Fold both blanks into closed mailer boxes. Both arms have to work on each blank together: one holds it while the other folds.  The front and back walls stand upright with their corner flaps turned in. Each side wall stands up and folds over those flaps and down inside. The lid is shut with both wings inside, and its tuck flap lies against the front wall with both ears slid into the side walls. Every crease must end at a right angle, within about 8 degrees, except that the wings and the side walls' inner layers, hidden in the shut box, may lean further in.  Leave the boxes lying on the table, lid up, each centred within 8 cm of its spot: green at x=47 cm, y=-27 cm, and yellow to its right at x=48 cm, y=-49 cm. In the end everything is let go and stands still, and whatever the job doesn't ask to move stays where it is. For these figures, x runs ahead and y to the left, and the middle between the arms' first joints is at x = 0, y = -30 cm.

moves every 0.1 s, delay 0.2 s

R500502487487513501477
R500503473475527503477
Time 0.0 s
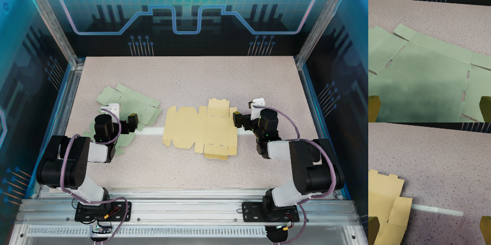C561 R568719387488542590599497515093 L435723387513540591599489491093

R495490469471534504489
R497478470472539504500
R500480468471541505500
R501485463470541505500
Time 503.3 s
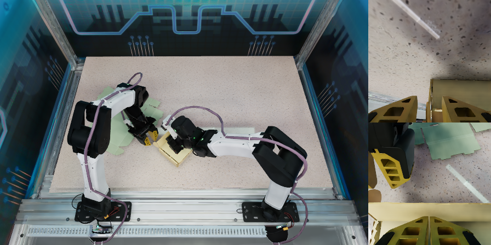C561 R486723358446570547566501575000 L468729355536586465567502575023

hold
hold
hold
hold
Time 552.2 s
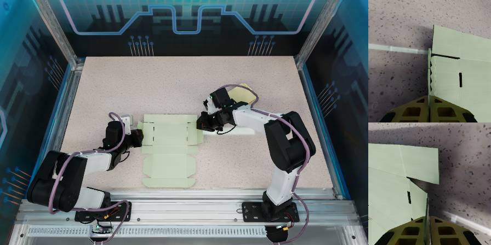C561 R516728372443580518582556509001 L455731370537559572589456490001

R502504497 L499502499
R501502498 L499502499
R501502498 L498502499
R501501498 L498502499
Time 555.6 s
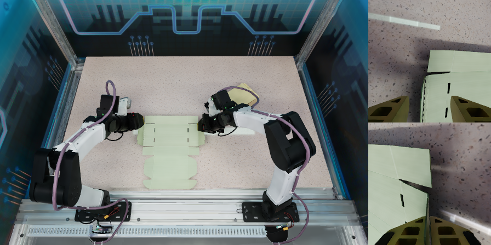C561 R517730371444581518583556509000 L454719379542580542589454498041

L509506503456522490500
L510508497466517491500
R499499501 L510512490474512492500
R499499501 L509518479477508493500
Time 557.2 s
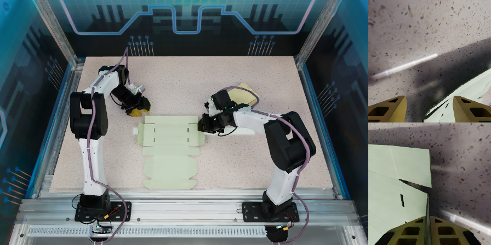C561 R517730371444581518583556509000 L458731389555582485583445500043

L500500498
hold
hold
hold
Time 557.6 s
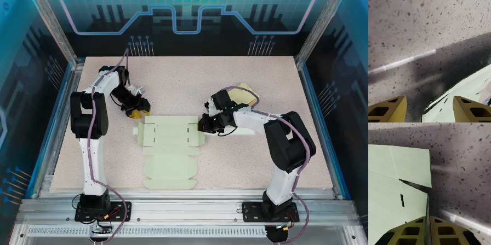C561 R517730371444581518583556509000 L458730388555582483583444501043

L506502499
L513503498501499500500
L517504495
L522505492500498501500
L517495491501498502496
L511483494502497503500
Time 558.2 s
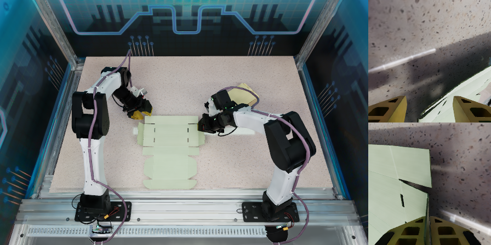C561 R517730371444581518583556509000 L461732386554582481583445502043

L507476496504497510500
L507472497505496517500
L510473496506497527500
L511475497506497534500
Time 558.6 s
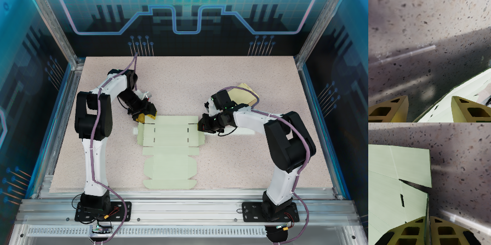C561 R517730371444581518583556509000 L466732383550584479586450504040

L509479501507497536500
L505484502506496536500
L497494503504496531495
L492507502502495527495
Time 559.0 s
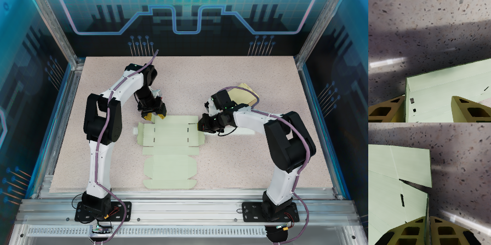C561 R517730372444581518583556509000 L474727382528594482596471499040

L487512500500496520500
L486508501500496514500
L485501503502497509495
L485498504503498507495
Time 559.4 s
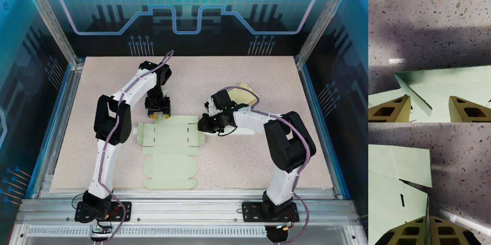C561 R517730372444581518583556509000 L476727382510598482599490499036

L483499504503498506490
L482499503503498506490
L481499502503498506490
L480499502503498506490
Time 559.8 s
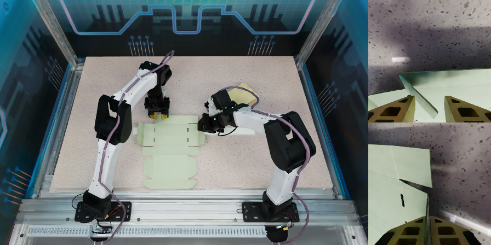C561 R517730372444581518583556509000 L475727382508598482600492500023

L483497503504499505490
L486495503504499505492
L489495502504500504494
L492494501504500503495
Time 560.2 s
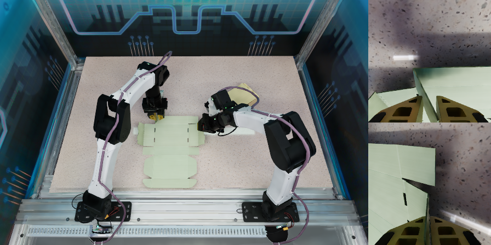C561 R517730372444581518583556508000 L471729383506598481600495501009

L494494501504500502495
L497494501504501501500
L499494501504500501500
L499494501503500501500
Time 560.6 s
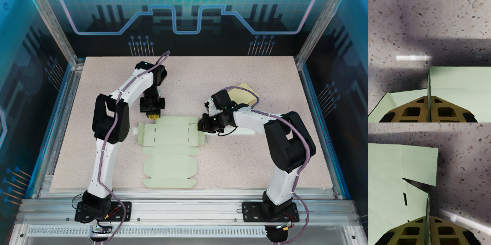C561 R517730371444581518583556508000 L469729383504598482600496502001

L499494501503500501500
L500495501502500501505
L500496502
L500497502
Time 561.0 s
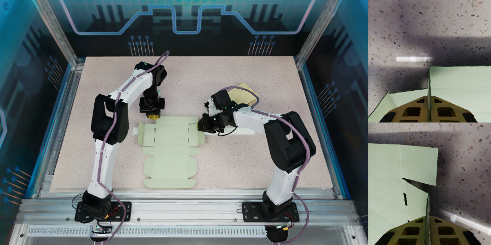C561 R517730372444581518583556509000 L469728383504599484600496501001

L500498502
L500498502
L500498502
L500498502
L500498501
L500498501
L500498501
L500498501
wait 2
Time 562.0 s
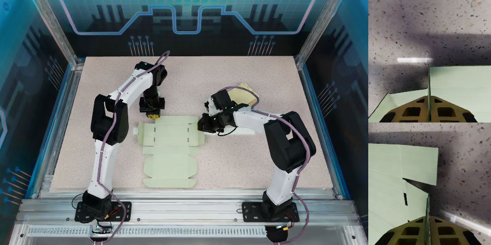C561 R517730372443580518582556509000 L469728383503599484600497501001

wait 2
R501502499497500499500 L502501504507500499500
R501503498495500499500 L503502508514500499500
R502505497492500499500 L503504507522500499500
R502510495489500499500 L504507507527500499500
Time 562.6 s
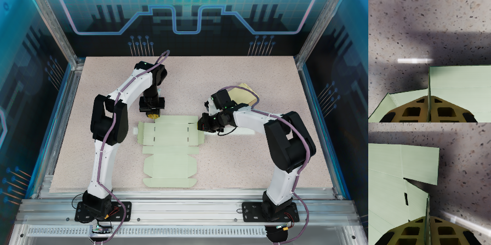C561 R517729373443580519582556510000 L468727383503599489600497501001

R503513494487500500500 L504510506530500499500
R503513496486501500500 L505512508533500498500
R504511496485501501500 L506513509535499498500
R503510497485502501500 L506512509536499497500
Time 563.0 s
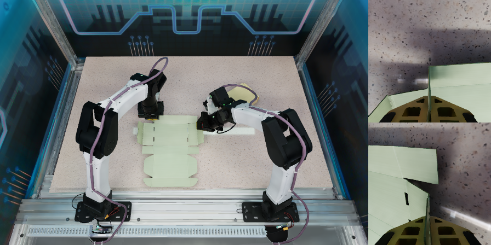C561 R516731373444582512583555507000 L468726380503599515600497500001

R504509498486502501500 L506513507533499498500
R504509499487503501500 L505513504530500498500
R504507501491503501500 L504511504520500498500
R504505501494503501500 L503509503511501498500
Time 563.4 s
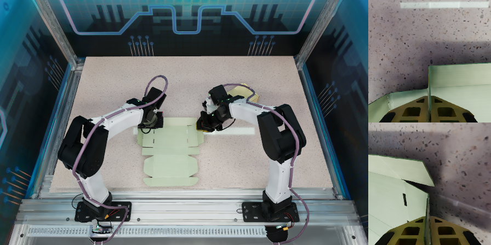C561 R516733372444583502583556502000 L468730378503590543600498498001

R503503501496503500500 L503506505505501499514
R503503500496503500500 L503506503503501499513
R503503499496503500500 L502506503503501499508
R504505497495503500500 L502506503503500499500
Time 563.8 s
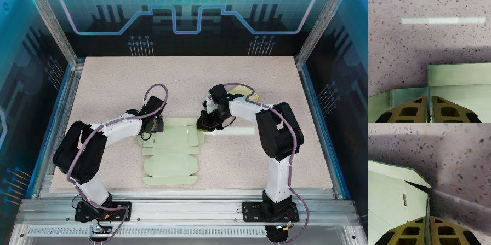C561 R516733373444583501583556501000 L468730378503587549600497498009

R503505497495503500500 L501506503503500499500
R502505496496502500500 L501506503503500499500
R500503495496501500500 L501506503
R500501496 L501504503
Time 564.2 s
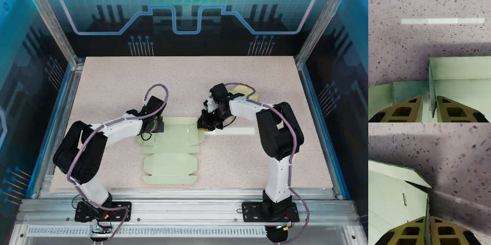C561 R517734374444583501583556498000 L468731378504587550600497498013

R500501496 L500504500500501500500
R500501497 L498506495497501501500
R500500498 L497507491483501502500
L496506488470501503500
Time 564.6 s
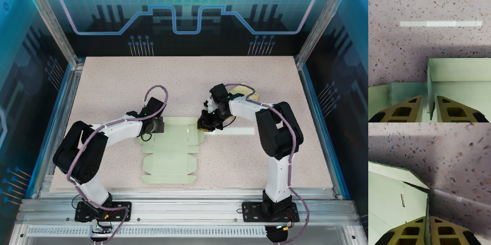C561 R517734374444583501583556496000 L468731378505586552600496498013

L498503490460501502500
L495504488455500502500
L492508481452501503500
L492510477451501503500
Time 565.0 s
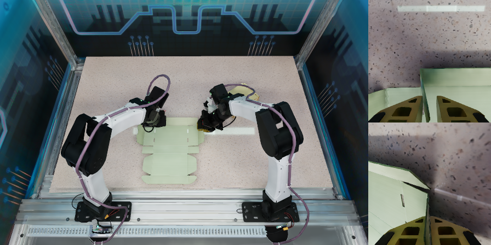C561 R517734373444583500582556496000 L471729383504594533600495500013

L493510475462502502500
L492508475474501501500
L491506472482502501495
L494504479486501501495
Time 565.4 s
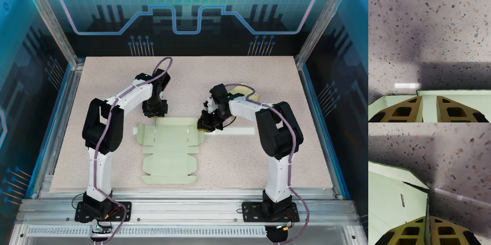C561 R517734373444583500582556496000 L471730386503600508600496501013

L495504484489501500495
L496504486490501500495
L497504488491501500495
L499504489492501499500
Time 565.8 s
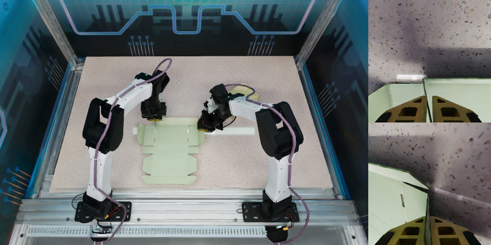C561 R517734373444583499583556495000 L469730382502600501600498502001

L499504490492501499500
L500504490493501499500
R498499501 L500504490494501500505
R498499501 L500503490494500500500
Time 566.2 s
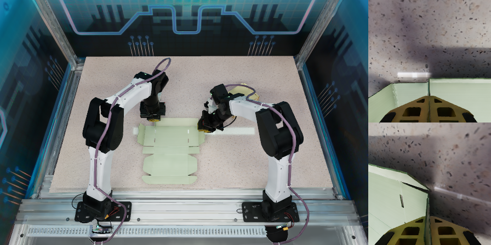C561 R518734373444583499583556495000 L469730382502600499600498501000

R498499501 L499503491495500500500
R499499502 L498503492496500500500
R499499502 L498503492496500501500
R499499502 L498503493496499501500
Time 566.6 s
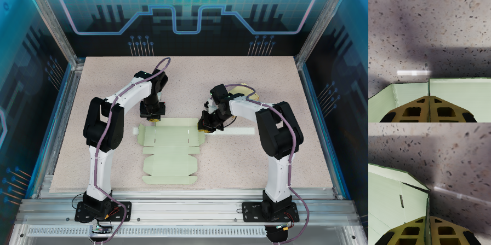C561 R518734372444583499583556495000 L469730382503600497600497500000

R499499502 L499503493497499501500
R500499503 L499503493497499501500
R500499503 L499503494497500501500
R499499502 L499503494
R499499502 L499503494
R499499502 L499503494
R500499503 L499503494
R499499503 L499503495
R499499502 L499503495
R499499502 L499503496
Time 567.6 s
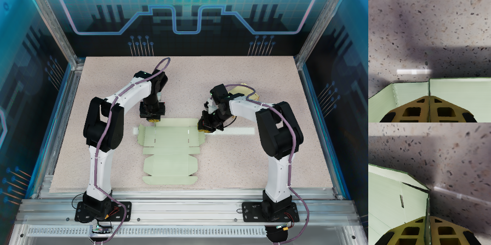C561 R518734372444583498583556496000 L469731381503600496600497500000

R500500502 L499502497
R500500502 L499502498
R500499502 L499502499
R499500502
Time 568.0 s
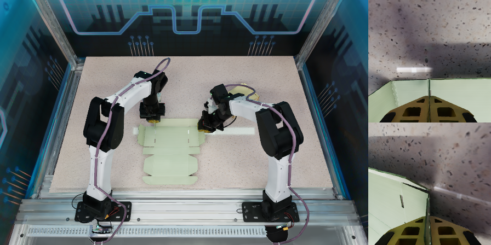C561 R518734372444583498583556496000 L469731380503600494600497501000

R499500502 L499502501
R500500502
R500499502 L499501501
R500500502
L499501501
L499501501
L499501502
L499501502
L500501505510499500500
L501501508518499500500
L502499509528499500500
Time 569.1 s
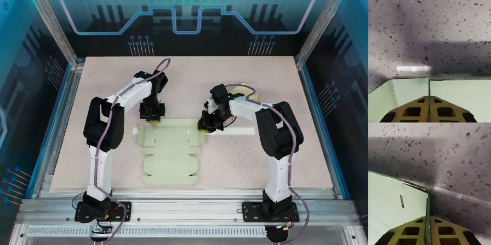C561 R518734372444583499583556496000 L469731380503600493600497500000

L503497511534498500500
L503493517539497499500
L502486522542496498500
R501500498 L503487519538497498500
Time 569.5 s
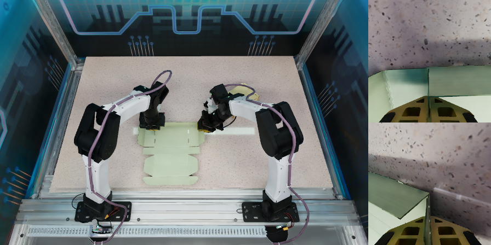C561 R517734373444583500583556498001 L468734374502599514600498498001

R501500497497502500500 L503488515534497498500
R501500497497502500500 L502490511526498499500
R501500497497502500500 L502492508519498498500
R501500497497502500500 L501493507512498498500
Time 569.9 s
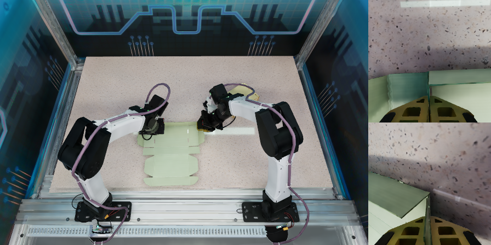C561 R517734373444583500583556499001 L468734374502590543600499498001

R501500497498502500500 L501494506507499498500
R501500497 L501494506505499498500
R501500498 L501494506505499498500
R501499498 L501494505505499498500
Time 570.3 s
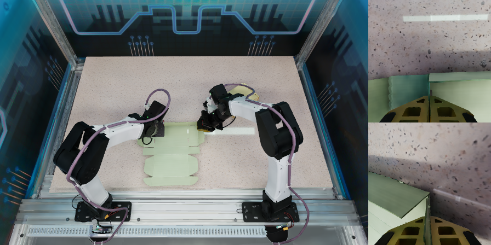C561 R517735373444583500583556498001 L468733374501588548600499498001

R501499498 L502494505505499498500
R501499499 L502494505504499498500
R501499499 L502494505504499498500
R501499499 L502494505504499498500
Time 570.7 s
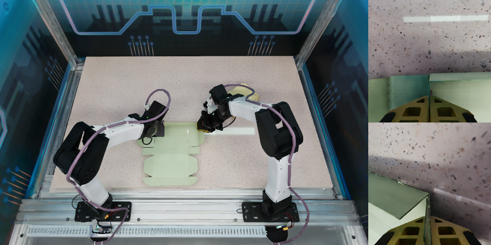C561 R517735373444583500583556497001 L468733374501587549600500498001

L502495505504499498500
L502494505504499498500
L502494505504499498500
L502494505504499498500
L502495505504499498500
L502495505504499498500
L501497502500500499500
L500501498497500500500
L500500499495500500500
L501499499494500500500
L500499499493500499500
L500499500493500499500
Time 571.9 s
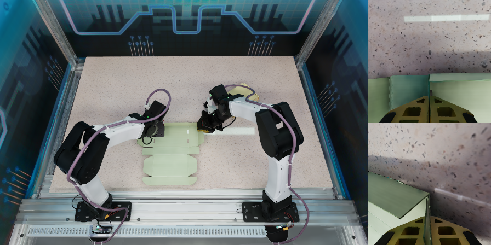C561 R517735373443582500582557496001 L468733374500588548600501498001

L501499500493500498500
R501500502 L501498501494500498500
R501500502 L501498501495500497500
R501500502 L501498502497500497500
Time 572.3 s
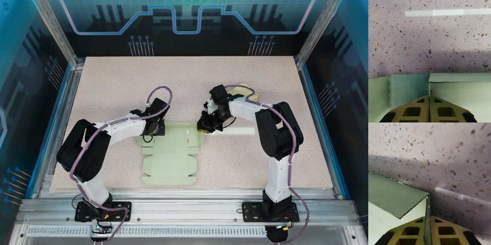C561 R517735372443582499582557495001 L468733375499590543600502498001

R501500502 L501498501498500497500
R501500502 L501498501498500497500
R501499502 L501498501498500497500
L501498501498500497500
L501498501498500497500
L501497502498500497500
L501497502498500497500
L501498501498500497500
L501498501498500497500
L501498501498500497500
L501497501498500497500
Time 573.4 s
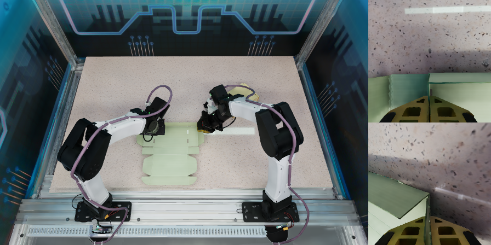C561 R517735372443582499582557496001 L468733375499591542600502498001

L501497501498500497500
L501498501498500497500
L501498501498500498500
L501497501
L501497502
L501497502
L501497502
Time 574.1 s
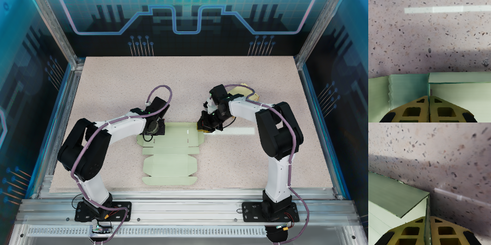C561 R517734373444583500583556497001 L468733374499591542600501498001

L500497502498500498500
L500496502497500498500
L500496503496500498500
L501495503496500498500
L501495503497500497500
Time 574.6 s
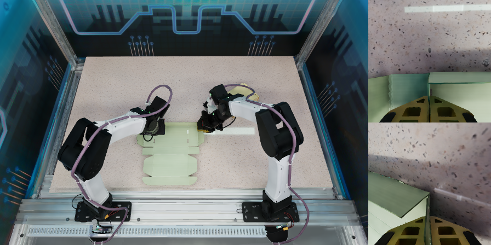C561 R517734373444583500583556497001 L468733374499591540600502498001

L501494504499500497500
L501494504
L501494504
L501494504
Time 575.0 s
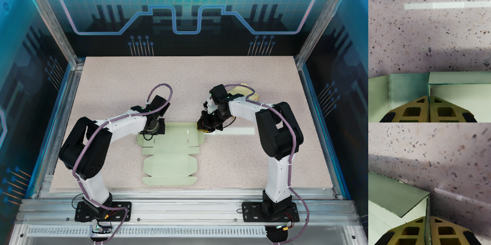C561 R517734373444583500583556497001 L468734374499592539600501499001

L501494504
L501494504
L501494504
L501494504
L502494504
L501494504
L501494504
L501494504
L501494504
L501494504
L501494504499500498516
L501494504499500498516
L502491508502500497510
R496501493499497501500 L508479523511500495500
R495502493498497501500 L508478524512500495500
R495502493498497501500 L508479524512500495500
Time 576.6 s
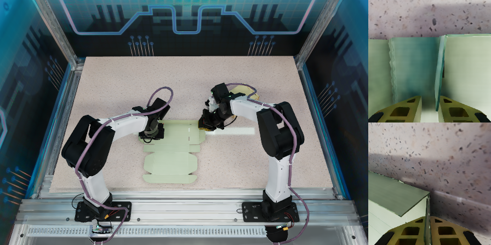C561 R518734375444583502583556495001 L467738369497596528600504497015

R496502493498497501500 L508479522511499495500
R497502494 L508480521510499495500
R497502494 L508483517509500496500
R497502494 L504490512506500498500
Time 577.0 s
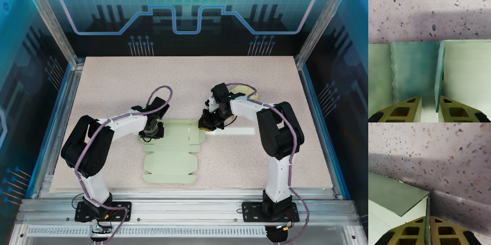C561 R518734375444583502583556495000 L468735371500595532600501497015

R497502494 L501497505503500500500
R497502495
R498502496 L498501500
R499502497 L498501500
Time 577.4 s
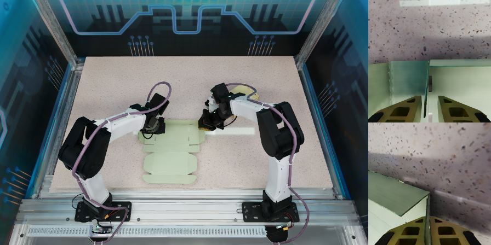C561 R518734374444583501582556495000 L469732374503593537600498497015

R500503498 L498502500
R501503499 L498502500
R501503499 L498502499
R501503499 L499502499
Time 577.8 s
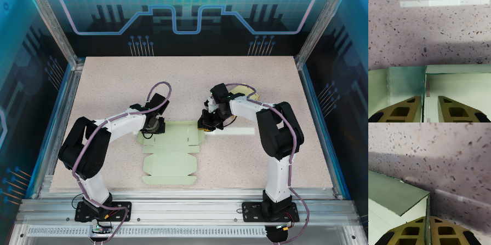C561 R517734374443582501582557496000 L469732375502593537600499497015

R501503500 L499502499
R501503500 L500502499
R501503500 L500502499
R500503500 L500502499
